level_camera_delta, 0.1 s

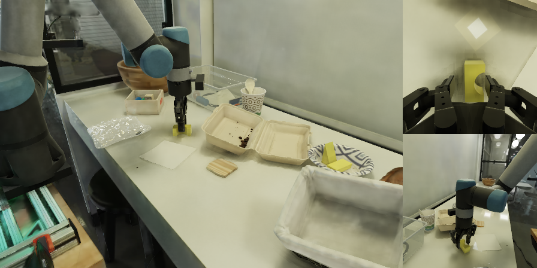R -76 381 829, 0 100 0, -5 0 -100, 45. Camera 417, -1 45 89, 100 3 0

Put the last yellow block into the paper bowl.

R500499500500500500496
